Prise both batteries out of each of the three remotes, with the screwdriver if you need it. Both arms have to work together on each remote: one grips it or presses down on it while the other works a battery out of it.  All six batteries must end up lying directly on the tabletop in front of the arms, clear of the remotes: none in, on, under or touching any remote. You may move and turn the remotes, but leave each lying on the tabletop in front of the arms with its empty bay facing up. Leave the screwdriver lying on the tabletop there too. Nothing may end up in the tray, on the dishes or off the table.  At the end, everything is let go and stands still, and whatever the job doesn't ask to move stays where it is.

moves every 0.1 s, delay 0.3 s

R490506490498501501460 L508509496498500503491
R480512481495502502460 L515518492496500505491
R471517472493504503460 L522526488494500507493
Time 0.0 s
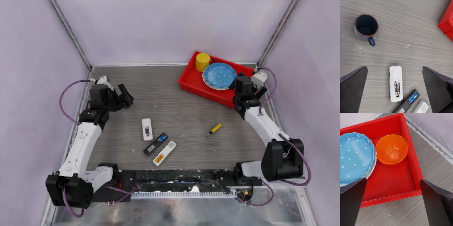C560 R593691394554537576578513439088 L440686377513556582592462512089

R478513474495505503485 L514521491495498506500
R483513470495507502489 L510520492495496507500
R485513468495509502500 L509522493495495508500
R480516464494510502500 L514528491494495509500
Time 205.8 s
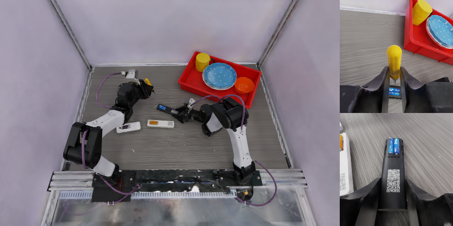C560 R501735387409508541541500591040 L471694403542522588586458470015

R509546483481501490490 L491533455464484503490
R509546483481501490490 L491526456466484503490
R509547483480501490490 L491525455466484503490
R509546484481501490490 L491527453466484504490
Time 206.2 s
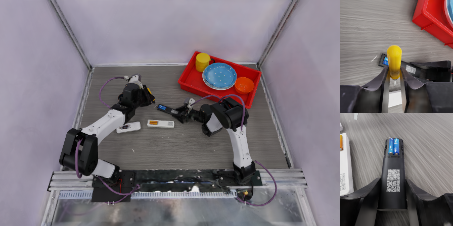C560 R501735387409508541541500591040 L472704391533552579589455492015

R509546484481501490490 L491527451466484505490
R509547483481501490490 L490529450465484506490
R509546483481501490490 L490529450465484506490
R509547483480501490490 L490531450464484507490
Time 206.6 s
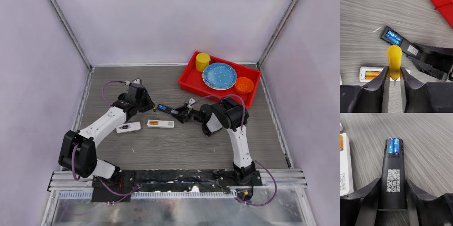C560 R501735387409508541541500591040 L473707381526571565589456513015

R509546483481501490490 L490532448464484507490
R509546483481501490490 L491531446464485507490
R509547483480501490490 L493528445464486506490
R509546484481501490490 L494525445464486506490
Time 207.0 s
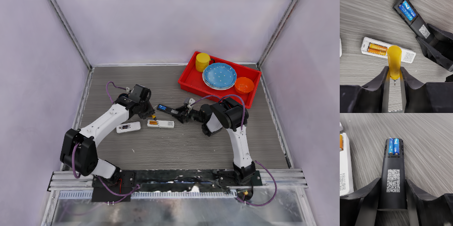C560 R501735387409508541541500591040 L473712369519586547587463533015

R509546484481501490490 L494524447463486506490
R509547483480501490490 L494523448463486506490
R509547483480501490490 L493525452467488506490
R509547483480501490490 L493527455471490506490
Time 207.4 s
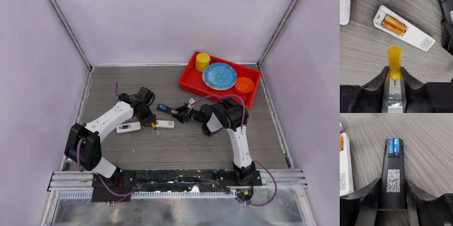C560 R501735387409508541541500591040 L473718358513596523583476550015

R509546483481501490490 L493530464479493506490
R509546483481501490490 L491533468483495506490
R509546483481501490490 L490535472486496507490
R509546483481501490490 L491526479489496506490
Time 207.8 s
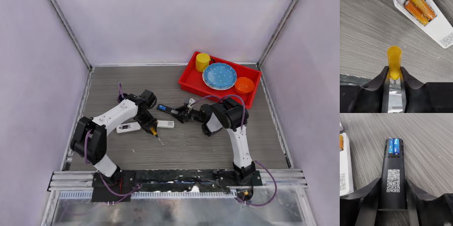C560 R501735387409508541541500591040 L473723350512599503579489561015

R509546484481501490490 L492523483491497506490
R509546484481501490490 L492522484491497506490
R509546484481501490490 L491523482491498506490
R509547483480501490490 L490524481490498506490
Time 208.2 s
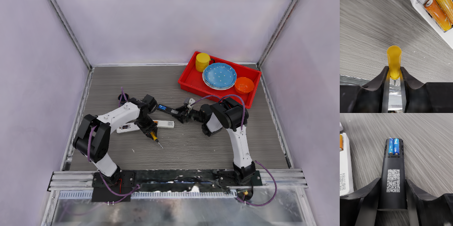C560 R501735387409508541541500591040 L473729346511599497578493563015

R509547483480501490490 L489522481490498506490
R509547483480501490490 L489521481490498506490
R509547483481501490490 L489521481490498507490
R509546483481501490490 L488519481490498507490
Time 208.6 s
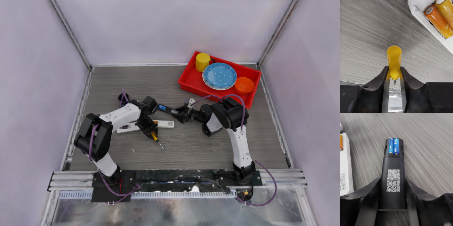C560 R501735387409508541541500591040 L474732347511599498577492563015

R509546483481501490490 L488516481490498507490
R509546483481501490490 L488514480490498507490
R509546483481501490490 L488513480490498507490
R509546484481501490490 L487513479490498507490
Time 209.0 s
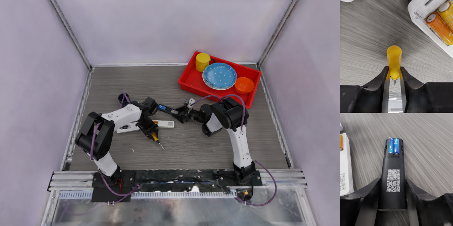C560 R501735387409508541541500591040 L474735347512599498577492563015

R509546484481501490490 L488511480490498506490
R509546484481501490490 L491506485493498505490
R509547483480501490490 L493502490496499504490
R509547483480501490490 L494502492496500503490
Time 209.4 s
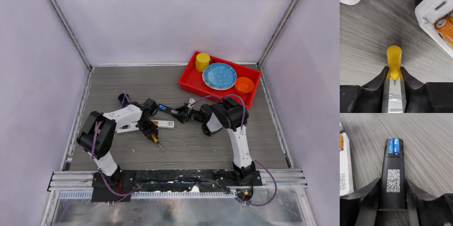C560 R501735387409508541541500591040 L473737345510599495577495564015

R509547483480501490490 L495502494497500503490
R509546483481501490490 L495502496498500503490
R509546483481501490490 L496501498
R509547483480501490490 L497501499
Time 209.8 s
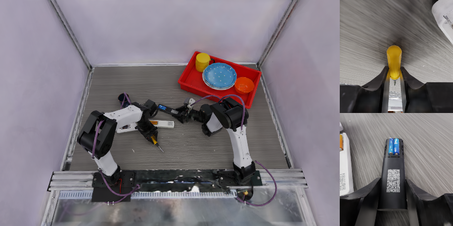C560 R501735387409508541541500591040 L473738343509599492576499565015

R509546483481501490490 L497501500
R509546483481501490490 L498501500
R509547483481501490490 L498501500
R509546484481501490490 L498501501501501501519
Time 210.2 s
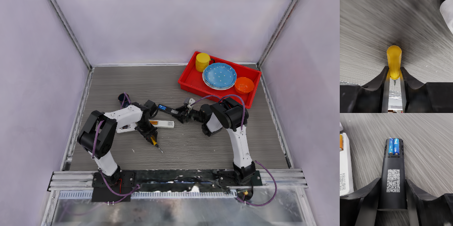C560 R501735387409508541541500591040 L472738342508599490576500565015

R509546484481501490490 L498501501501501501519
R509546483481501490490 L498501501501501501517
R509547483480501490490
R509546483481501490490 L502498502
R509546483481501490490 L502498502
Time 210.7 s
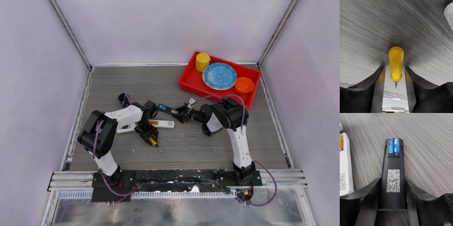C560 R501735387409508541541500591040 L471738342506599490576502565031

R509547483481501490490 L502498502
R509546484481501490490 L502483502501499499500
R509546484481501490490 L502468502
R509546483481501490490 L504454513503493501500
R509546483481501490490 L510441528507488502500
R509546483481501490490 L513451543510486502500
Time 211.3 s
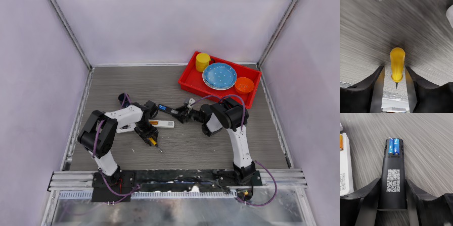C560 R501735387409508541541500591040 L470738341504599488576504565032

R509546484481501490490 L512467546508486503500
R509546484481501490490 L509485545505487503500
R509546483481501490490 L508496546503487504500
R509547483480501490490 L509496550504487503500
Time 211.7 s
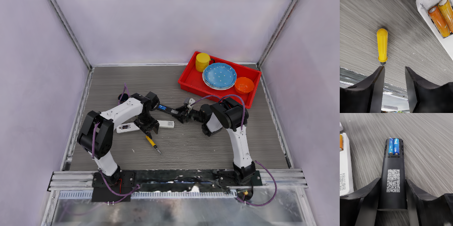C560 R501735387409508541541500591040 L473726349502600494571503570032

R509546483481501490490 L508491554506486503500
R509546484481501490490 L508489556507486502500
R509547483481501490490 L507490555507486503500
R509546483481501490490 L506492553506486503500
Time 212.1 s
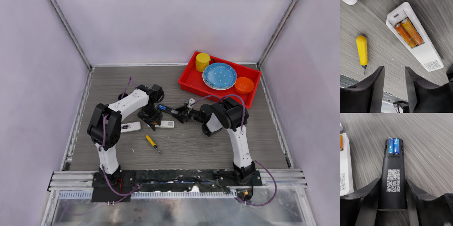C560 R501735387409508541541500591040 L476726361496600495564506576032

R509546483480501490490 L505492551506486503500
R509546483481501490490 L504492547505487503500
R509546484481501490490 L502491541505488502500
R509546483481501490490 L501490536504490502500
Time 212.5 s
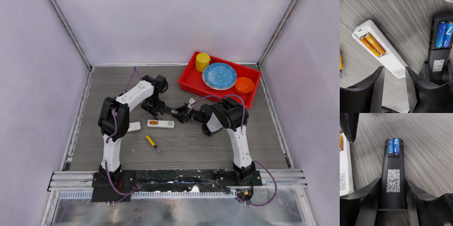C560 R501735387409508541541500591040 L480726376492600499556505583032

R509546483481501490490 L498491527503492501500
R509546483481501490490 L497494522503493500500
R509546484481501490490 L496497517503494500500
R509546484481501490490 L497498516503494500500
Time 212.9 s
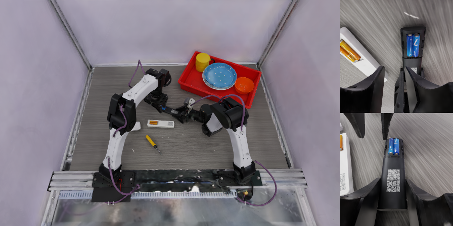C560 R501735387409508541541500591040 L483727387488599502549504587032

R509546483481501490490 L499498518504494499500
R509547483481501490490 L499498519504495498500
R509546483481501490490 L499497518504495498500
R509546484481501490490 L499497519505495498500
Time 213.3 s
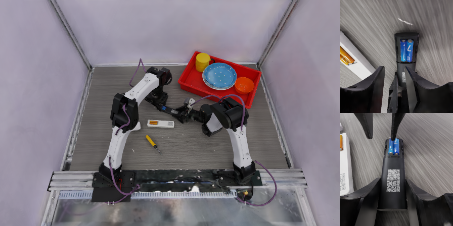C560 R501735387409508541541500591040 L482728389486599501546506589032

R509546483481501490490 L499496518505495498500
R509546483481501490490 L499494515504496498500
R509546483480501490490 L499492515505497498500
R509546484481501490490 L499491514505497498500
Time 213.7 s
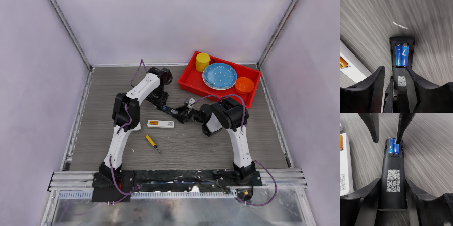C560 R501735387409508541541500591040 L483730391485599501544506589032

R509546484481501490490 L498491512504497498500
R509547483481501490490 L498491512504497497500
R509547483481501490490 L498492511504497497500
R509546483480501490490 L499495507502498498500
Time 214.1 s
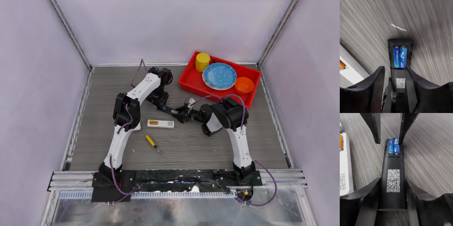C560 R501735387409508541541500591040 L483731392485599501544506590032

R509546483481501490490 L501496505
R509546483481501490490 L504496503
R509546483481501490490 L504498501
R509546484481501490490 L503500499
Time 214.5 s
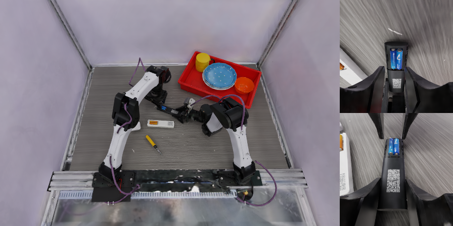C560 R501735387409508541541500591040 L482730394485599503541504591032

R509546484481501490490 L503500499
R509546484481501490490 L503500499
R509547483480501490490 L503500499
R509547483480501490490 L502500499
R509546483481501490490 L502500499
R509547483480501490490 L502500499
R509547483480501490490 L502500499
R509546483481501490490
R509547483481501490490
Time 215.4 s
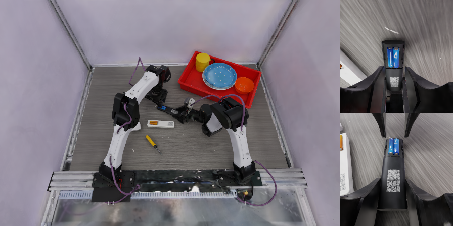C560 R501735387409508541541500591040 L482729396487599504541502591032

R509547483481501490490 L501506500
R509546484481501490490 L501511500501500500500
R509546483481501490490 L502515500
R509546483481501490490 L500517498501500500500
R509547483481501490490 L500510500
R509546484481501490490 L500508500
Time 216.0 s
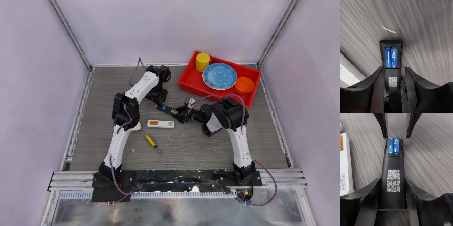C560 R501735387409508541541500591040 L483730396487599505541501591032

R509546484481501490490 L500504500
R509546483481501490490 L499504499
R509547483480501490490 L498503496500500501500
R509546483481501490490 L497503494
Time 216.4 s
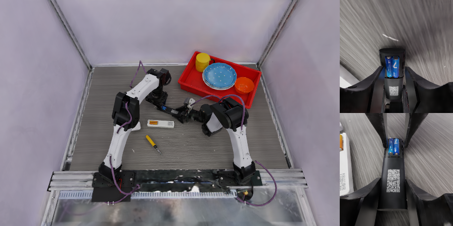C560 R501735387409508541541500591040 L482735396487599504541501591032

R509546484481501490490 L497503494
R509547483480501490490 L497503494
R509546483481501490490 L497503494
R509547483480501490490 L497503494
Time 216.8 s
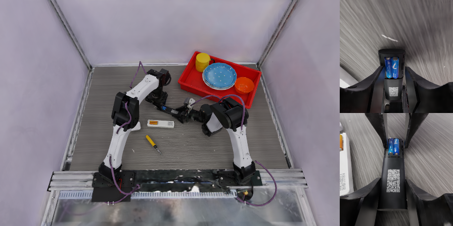C560 R501735387409508541541500591040 L482735396488599505541500591032

R509547483480501490490 L497503494
R509546484481501490490 L497503495
R509547483480501490490 L498503496
R509546483480501490490 L498502497
R509546483480501490490 L499502498
R509547483480501490490 L499502498
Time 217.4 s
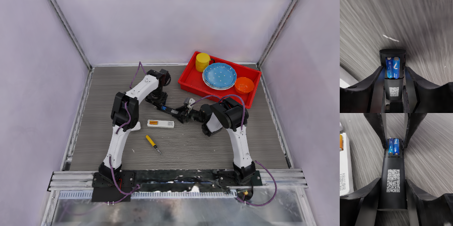C560 R501735387409508541541500591040 L482735395488599505541500591032

R509547483480501490490 L500499497
R509547483480501490490 L501497497
R509546483480501490490 L501497497
R509547483480501490490 L500497497
R509547483480501490490 L501497497
R509546483480501490490 L501497497
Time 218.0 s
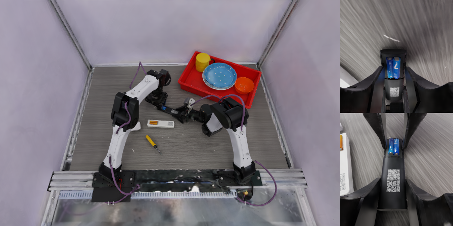C560 R501735387409508541541500591040 L482735395487599506540500591032

R509546483480501490490 L501497497
R509547483480501490490 L501497497
R509547483480501490490 L500497499
R509547483480501490490 L500497499
R509547483480501490490 L500497499
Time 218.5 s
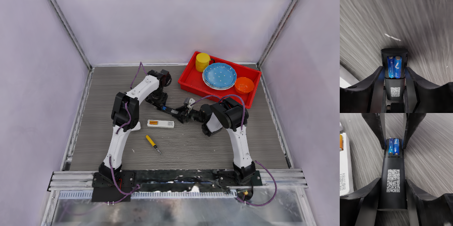C560 R501735387409508541541500591040 L482735395487599505541501591032

R509547483480501490490 L500497499
R509546483481501490490 L500497499
R509546483481501490490 L500498499
R509546483480501490490
R509546484481501490490 L501499503
R509546483481501490490 L501499503
R509547483480501490490 L501499503
